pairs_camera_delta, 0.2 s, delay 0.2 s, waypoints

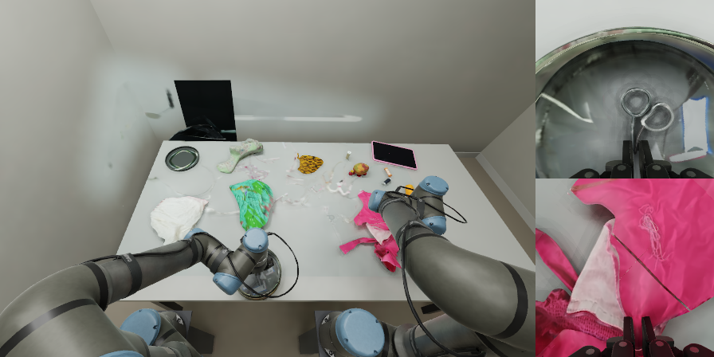R 543 217 981, -2 62 79, 67 -57 47, 9. L -42 375 911, -2 62 79, 97 -18 16, 8. Camera 976, 2 -62 -79

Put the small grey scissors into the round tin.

R: position x=-11 y=-3 z=+5 rotation rx=+0.0 ry=-0.1 rz=-0.2 grip=-9 | L: position x=-1 y=+4 z=+4 rotation rx=+0.2 ry=+0.0 rz=+0.2 grip=-8
